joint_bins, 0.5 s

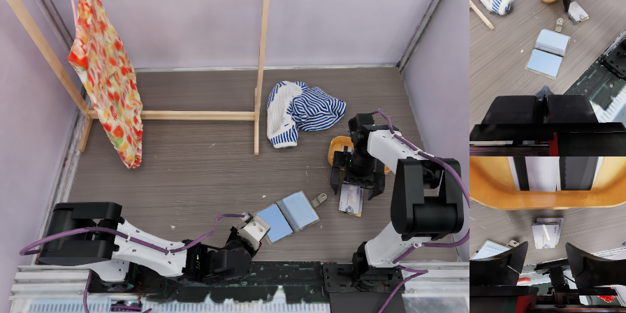R joints 0 92 53 -49 7 13, 232 -313 40, 3 -11 -99, -23 -97 10, 85. L joints -92 87 28 21 -41 -27, 89 -30 58, 63 -61 -48, -70 -72 0, 0. Camera -172 0 960, 50 2 -87, 0 -100 -3

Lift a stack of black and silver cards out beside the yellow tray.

128 130 129 128 130 127 251 128 128 128 128 128 128 0
